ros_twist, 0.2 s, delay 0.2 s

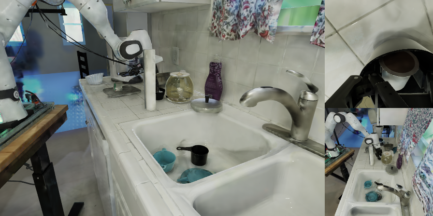R 674 217 24, 28 -4 -96, 6 100 -2, 50. Camera 675 -878 367, 2 93 -36, 100 -2 0

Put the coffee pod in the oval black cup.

twist: {linear: {x: 0.000, y: -0.001, z: 0.013}, angular: {x: 0.00, y: 0.00, z: 0.00}}
gripper: {position: 0.050}
